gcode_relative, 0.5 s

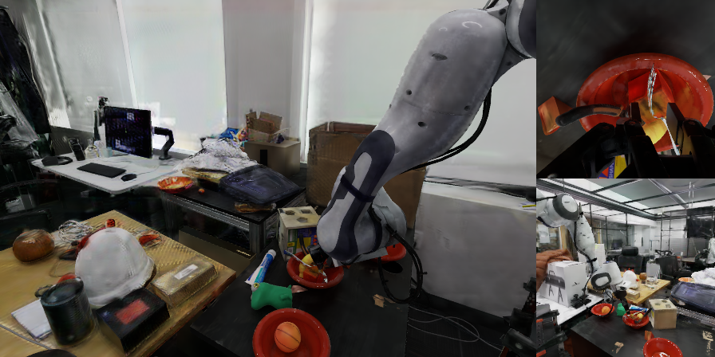R 607 49 105, 27 -13 -95, 39 92 -2, 30. Camera 244 584 604, 71 -61 -35, -65 -76 1

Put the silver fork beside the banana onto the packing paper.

G91 G1 X-2.1 Y0.0 Z-18.3 A0.0 B0.0 C0.0 S30.6
